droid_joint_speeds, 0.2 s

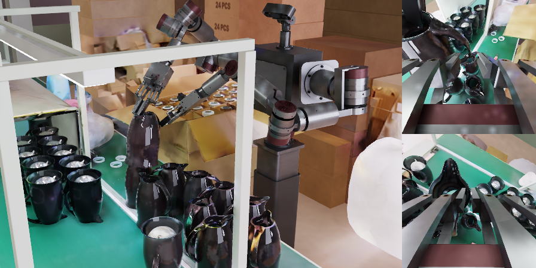R joints 32 94 -26 -40 103 66 32, 600 -75 427, 65 14 -75, 42 -89 20, 11. L joints 2 84 -23 -82 -57 66 -28, 494 -54 371, 41 -63 -65, -88 -47 -10, 34. Camera 1329 1414 936, -53 -78 -34, -83 56 0

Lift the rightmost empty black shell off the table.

[0.00, 0.00, 0.00, 0.00, 0.00, 0.00, 0.00, 1.00, 0.13, 0.14, 0.11, 0.28, 0.13, -0.27, 0.05, 0.68]
